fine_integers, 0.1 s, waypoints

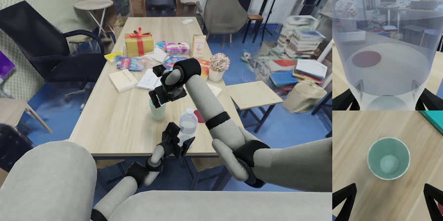R 575 75 153, 46 28 -84, 53 -85 0, 90. L 460 -21 68, 65 -76 -8, -76 -65 0, 60. Base. Camera 63 60 606, 70 1 -71, 1 -100 0
57471,7519,15289,-27677,-7941,-8087,8950,45976,-2052,6774,17873,-8310,16476,6015,0,0,0

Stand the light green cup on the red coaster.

57650,7662,14897,-27795,-7926,-8097,8939,45933,-1583,7518,17913,-8862,16607,5009,-25,0,2
